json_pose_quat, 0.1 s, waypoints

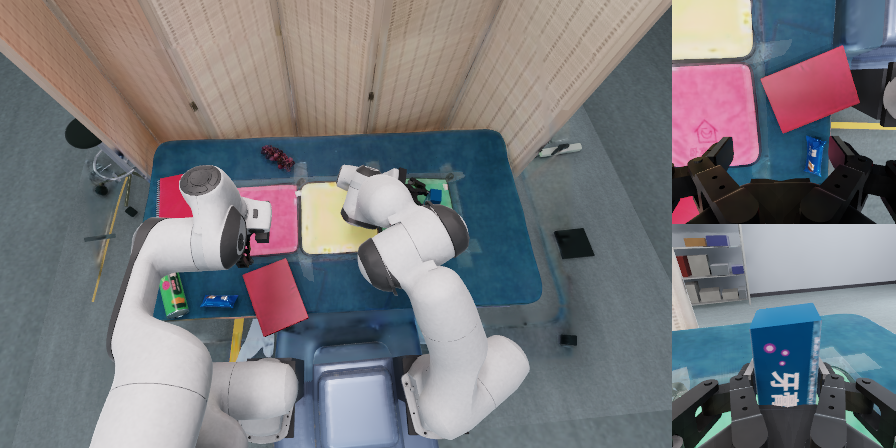R 550 -294 111, -18 -95 -26, -98 19 -1, 45. L 335 254 315, 1 -1 -100, -100 0 -1, 85. Camera 39 36 1120, 40 0 -92, -2 -100 0
{"right": {"position": [0.550, -0.294, 0.111], "rotation": [0.466, 0.501, -0.616, 0.389], "gripper": 0.045}, "left": {"position": [0.335, 0.254, 0.315], "rotation": [0.002, 0.708, -0.706, 0.008], "gripper": 0.085}}

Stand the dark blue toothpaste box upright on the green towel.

{"right": {"rotation": [0.465, 0.503, -0.617, 0.388], "gripper": 0.025}}
